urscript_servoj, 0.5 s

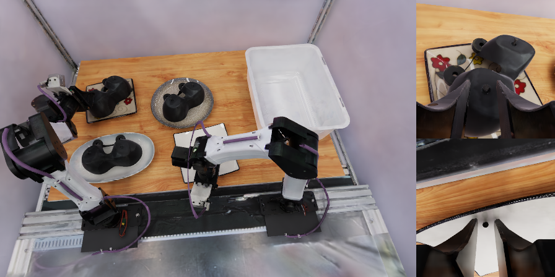R joints 71 102 63 -55 -1 -94, 129 -43 27, -3 -6 -100, 26 96 -6, 23. L joints 26 103 45 48 39 -8, 455 407 129, 96 -22 -14, -18 -95 25, 29. Camera -166 -18 847, 47 -3 -88, -8 -100 -1
servoj([1.2430, 1.7782, 1.1040, -0.9604, -0.0104, -1.6325]) # right
rq_move(188) # right
servoj([0.4590, 1.7900, 0.7772, 0.8325, 0.6752, -0.1388]) # left
rq_move(170) # left

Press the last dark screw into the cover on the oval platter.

servoj([1.2391, 1.7862, 1.1026, -0.9500, -0.0107, -1.6336]) # right
rq_move(193) # right
servoj([0.5150, 1.6317, 0.8632, 0.5619, 0.7399, -0.1270]) # left
rq_move(168) # left
